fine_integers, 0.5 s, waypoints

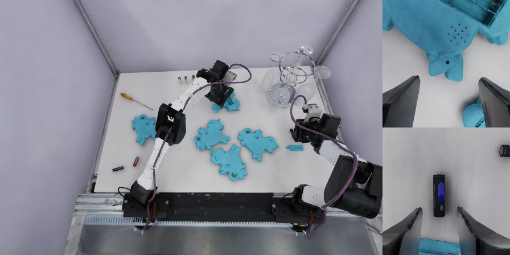R 315 -358 53, 74 11 -66, 14 -99 -1, 35. L 476 3 68, 34 -28 -90, -64 -77 0, 60. Camera -152 50 934, 48 8 -87, 4 -100 -6
31476,-35778,5295,-28030,-1882,-12566,3527,47622,250,6838,27458,-9829,6358,6033

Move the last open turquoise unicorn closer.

31335,-35732,5183,-28052,-1861,-12456,3566,47838,358,2236,27385,-9603,6833,6110
